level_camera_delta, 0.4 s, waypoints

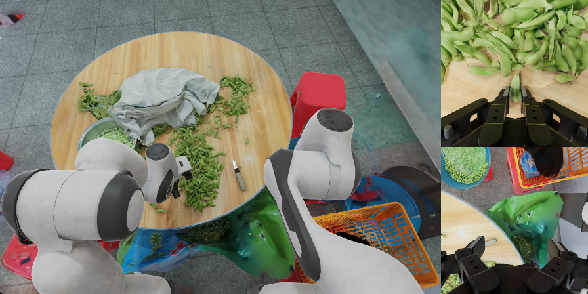R 217 759 311, -1 100 0, -4 0 -100, 85. L -196 1041 397, 0 100 0, 47 0 -88, 14. Camera 1063, -1 87 50, 100 1 0

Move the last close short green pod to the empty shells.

L501469499500500500500
